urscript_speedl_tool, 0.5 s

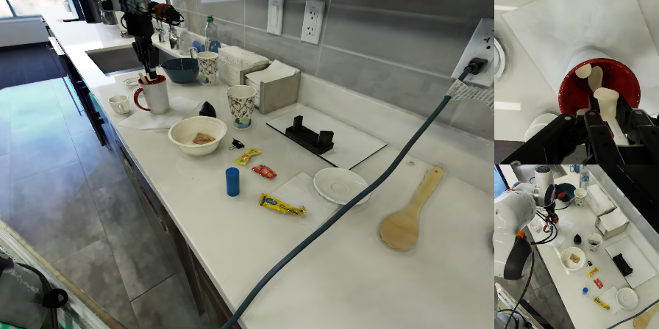R -303 265 771, 0 100 -2, 67 -1 -74, 18. Camera 393, 0 64 77, 100 0 0

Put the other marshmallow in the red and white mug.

speedl(in_tool([0.001, 0.001, 0.034, 0.00, 0.00, 0.00]), a=5)
rq_move(200)
